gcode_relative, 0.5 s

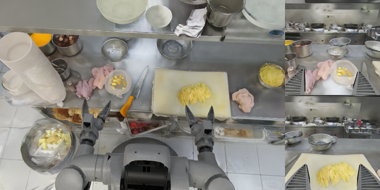R 343 -261 212, 94 0 -35, 0 -100 1, 119. L 343 262 214, 94 0 -35, 0 -100 -2, 119. Camera -47 6 1294, 38 2 -93, 6 -100 0

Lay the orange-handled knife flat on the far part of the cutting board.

T2 G91 G1 X11.7 Y-61.2 Z-60.9 A0.8 B12.5 C-10.9 S83.5
